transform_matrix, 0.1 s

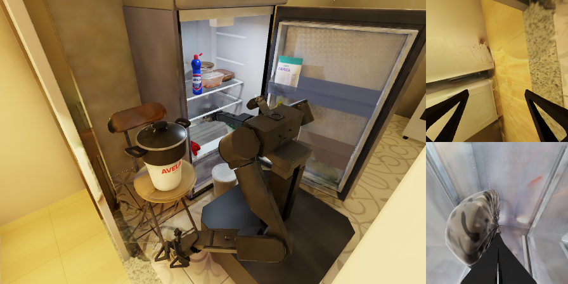R 764 -288 448, 94 -23 -24, 23 -5 97, 0. L 40 558 298, 32 80 -50, -19 -47 -86, 99. Camera -443 701 1224, 63 -53 -56, -64 -77 0
right matrix: 0.230 0.233 0.945 0.764 0.973 -0.049 -0.225 -0.288 -0.006 0.971 -0.238 0.448; gripper: 0.000
left matrix: 0.927 -0.186 0.325 0.040 -0.374 -0.467 0.801 0.558 0.003 -0.864 -0.503 0.298; gripper: 0.099

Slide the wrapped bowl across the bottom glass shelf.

right matrix: 0.244 0.241 0.939 0.768 0.970 -0.058 -0.238 -0.305 -0.003 0.969 -0.248 0.446
left matrix: 0.928 -0.186 0.324 0.039 -0.374 -0.467 0.801 0.559 0.002 -0.864 -0.503 0.298; gripper: 0.100
